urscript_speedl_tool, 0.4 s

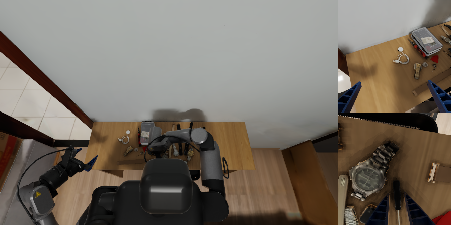R -73 1128 251, 3 100 -8, -98 1 -21, 21. L -439 887 198, 34 58 74, 92 -4 -40, 101. Camera 1143, 0 89 45, 100 0 0

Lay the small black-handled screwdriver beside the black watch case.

speedl(in_tool([0.001, 0.002, 0.000, 0.00, 0.00, -0.01]), a=5) # right
rq_move(255) # right
speedl(in_tool([0.000, 0.000, 0.000, 0.00, 0.00, 0.00]), a=5) # left
rq_move(0) # left
